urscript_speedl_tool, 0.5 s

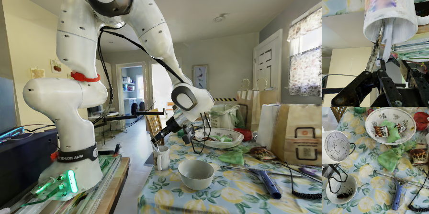R -39 229 650, -71 62 34, -42 2 -91, 32. Camera 377, 0 9 100, 100 5 0

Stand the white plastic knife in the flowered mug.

speedl(in_tool([-0.007, 0.001, -0.040, 0.00, 0.01, 0.00]), a=5)
rq_move(164)
